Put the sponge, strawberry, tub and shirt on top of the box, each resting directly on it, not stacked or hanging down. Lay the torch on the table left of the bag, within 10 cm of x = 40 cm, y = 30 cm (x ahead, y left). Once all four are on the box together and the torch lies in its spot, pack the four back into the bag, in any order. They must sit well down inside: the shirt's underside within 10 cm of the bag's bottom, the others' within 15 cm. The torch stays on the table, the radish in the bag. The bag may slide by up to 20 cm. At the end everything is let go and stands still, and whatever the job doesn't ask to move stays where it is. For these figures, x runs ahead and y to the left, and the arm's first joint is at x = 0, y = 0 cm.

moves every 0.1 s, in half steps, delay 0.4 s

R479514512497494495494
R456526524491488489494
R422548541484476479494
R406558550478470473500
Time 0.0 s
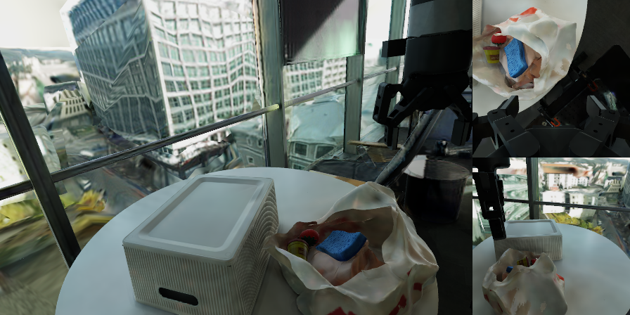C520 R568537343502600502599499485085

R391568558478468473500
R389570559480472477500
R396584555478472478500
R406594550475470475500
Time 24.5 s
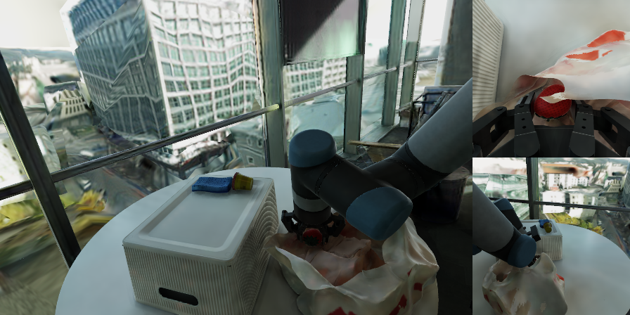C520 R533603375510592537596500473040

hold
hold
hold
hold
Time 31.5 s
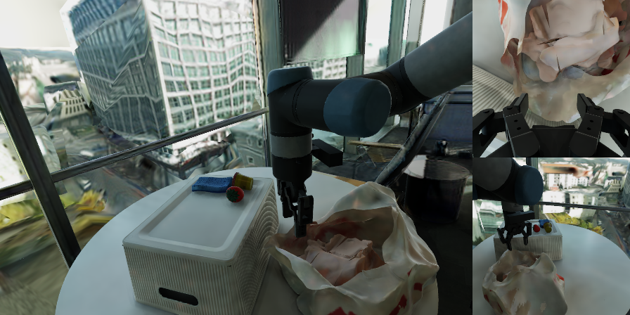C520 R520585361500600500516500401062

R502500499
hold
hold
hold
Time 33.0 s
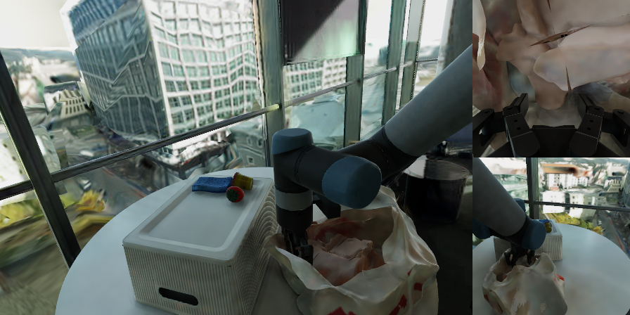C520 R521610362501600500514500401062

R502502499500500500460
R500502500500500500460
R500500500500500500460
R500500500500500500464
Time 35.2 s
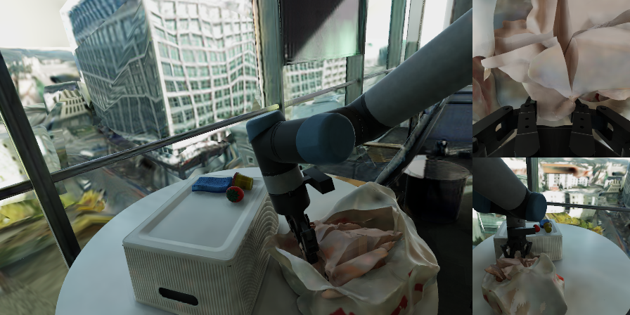C520 R526593356527595486512483402032

R449354510514500524490
R457358510511500524490
R464364509510500522490
R474396507509500516490
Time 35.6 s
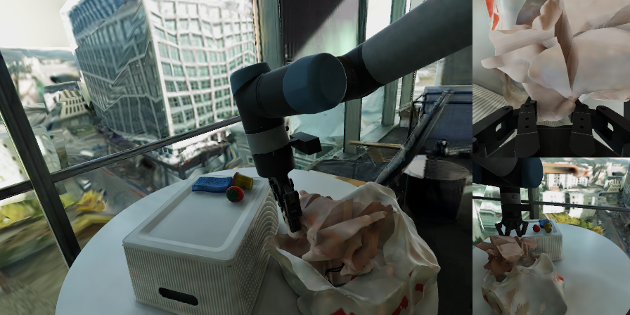C520 R516571357516598492513490401032

R481422506507500512490
R490460503503500505490
R496478500
R499494498
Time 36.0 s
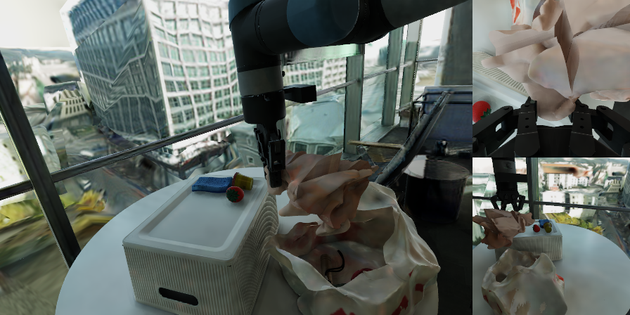C520 R509547359503600498514498401032

R500496500
R500496500
R500496500
hold
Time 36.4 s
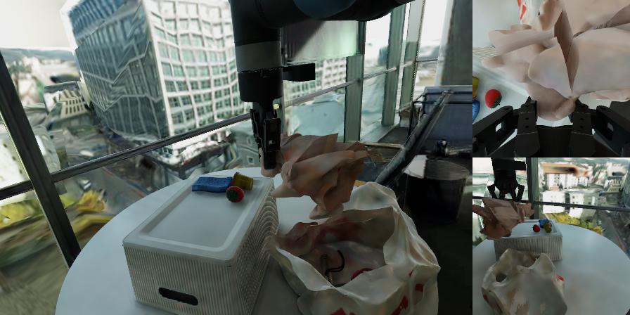C520 R508543360501600499514499401032

hold
R473484492501478502490
R448470485501454502490
R415462474500428500490
R402466472500418500490
R384478468500412500490
R379492467500412500490
R384514473499424498490
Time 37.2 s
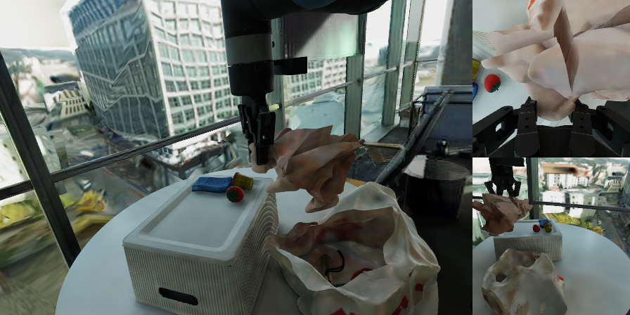C520 R500538357500600500537500407032

R396530482499436498490
R416552501500466500490
R429564512500486500490
R440572520
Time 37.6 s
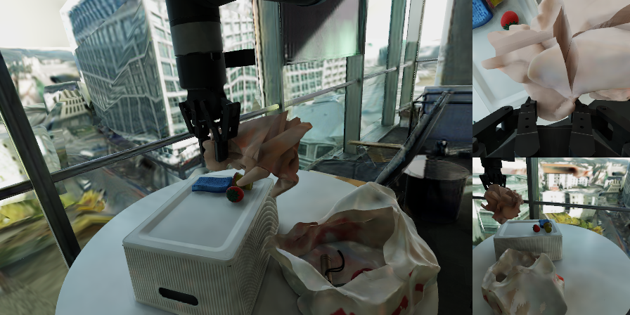C520 R479535351500600501580500440032

R443568520
R444566522
R445564521
R447564520
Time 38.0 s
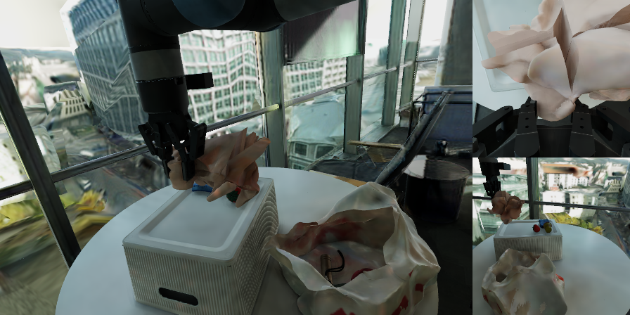C520 R465544352500600500588500452032

R448564517
R454566516
R458566514
R468562513
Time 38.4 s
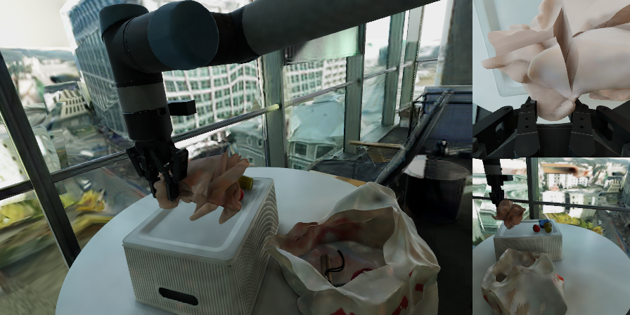C520 R455555356500600500588500452032

R475556509
R485548506
R490544503
R496530500
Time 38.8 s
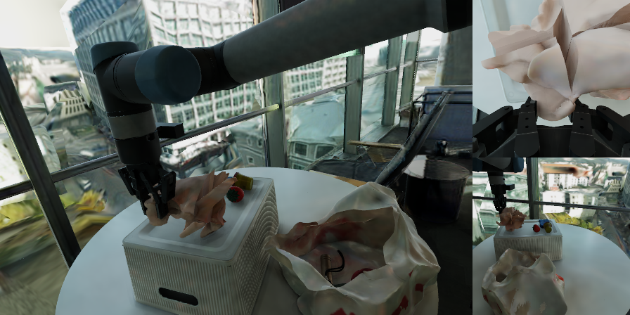C520 R448566359500600500588500452032

R499518498
R501510497499500498525
R501510497499500498525
R501508497499500498525
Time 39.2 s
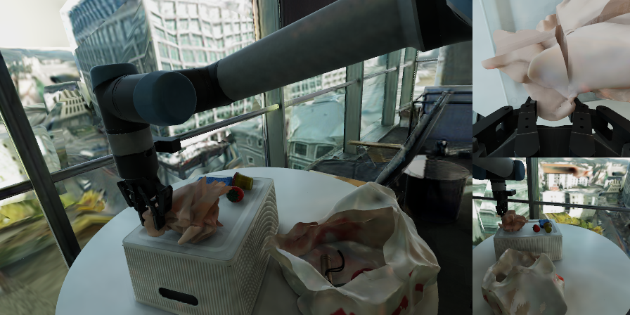C520 R446572360500600501588501452032

R500506500500500500518
R500504500500500500506
hold
hold
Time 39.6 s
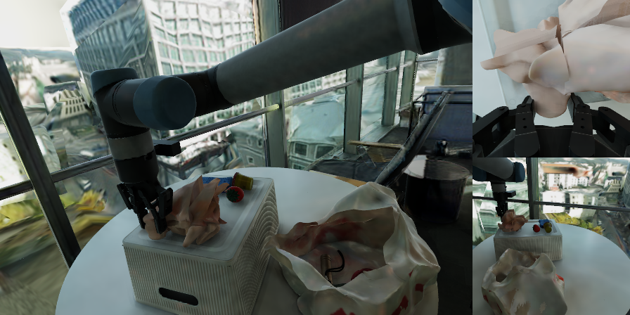C520 R446573359500600500588500452050

hold
hold
hold
hold
